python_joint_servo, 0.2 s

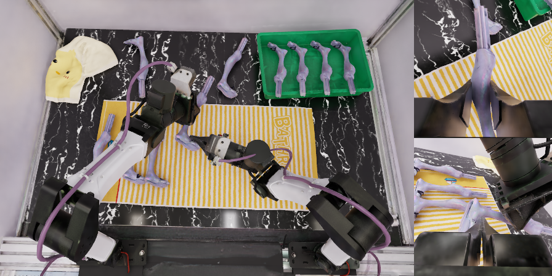R joints 43 107 42 65 -26 -20, 310 75 143, 36 93 0, 88 -34 34, 0. L joints -25 99 63 0 11 -9, 412 79 119, 65 -50 -57, -45 -86 24, 27. Camera 63 40 911, 31 0 -95, 1 -100 1
right.servo_j([0.749, 1.870, 0.730, 1.139, -0.451, -0.341])
right.gripper.move(0.000)
left.servo_j([-0.436, 1.725, 1.104, -0.005, 0.185, -0.165])
left.gripper.move(0.027)

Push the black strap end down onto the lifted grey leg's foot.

right.servo_j([0.748, 1.868, 0.728, 1.124, -0.469, -0.347])
left.servo_j([-0.436, 1.723, 1.107, 0.000, 0.181, -0.163])
left.gripper.move(0.000)
